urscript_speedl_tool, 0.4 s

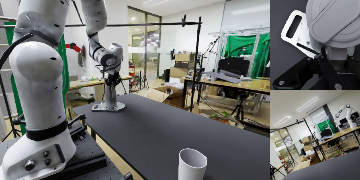R -182 256 982, -21 90 38, 88 1 48, 25. Camera 456, 0 27 96, 100 0 0

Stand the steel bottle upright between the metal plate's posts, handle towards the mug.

speedl(in_tool([-0.002, -0.002, -0.111, -0.01, -0.01, -0.01]), a=5)
rq_move(64)
